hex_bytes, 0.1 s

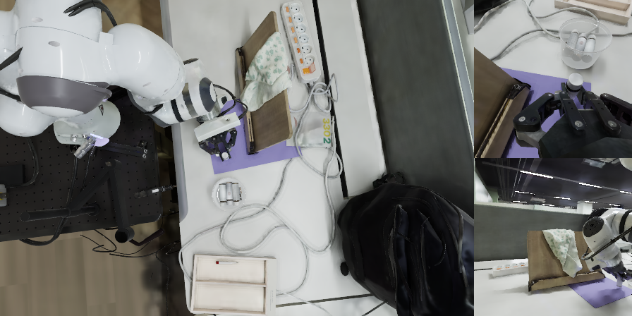R -42 1029 132, 29 67 -69, -92 0 -38, 23. Camera 1084, 0 99 12, 100 0 0

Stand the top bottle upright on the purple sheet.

7E380381C800800800FFF
